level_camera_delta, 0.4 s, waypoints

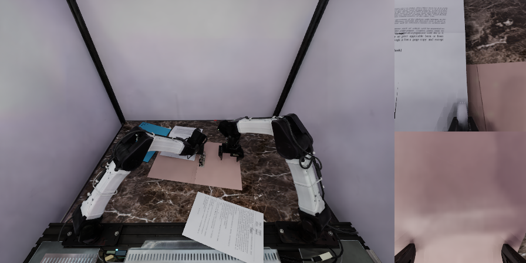R 179 660 529, 0 100 1, 99 0 -14, 85. L -7 658 620, 15 67 73, 98 0 -20, 8. Camera 675, 0 65 76, 100 1 0

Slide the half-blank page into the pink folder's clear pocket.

R507524484491499495501 L495499475500499501492
